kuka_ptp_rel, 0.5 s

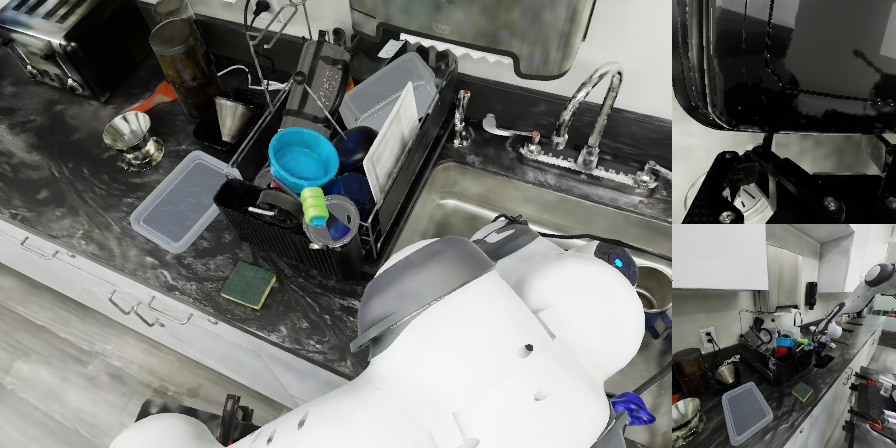R joints -59 51 23 -113 2 151 -47, 482 -262 51, 9 36 -93, -4 93 35, 83. Camera 50 -221 1046, 48 26 -83, 27 -95 -14

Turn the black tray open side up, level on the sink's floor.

PTP_REL {A1 -0.26, A2 -0.72, A3 0.07, A4 -0.43, A5 0.82, A6 -0.57, A7 0.23}
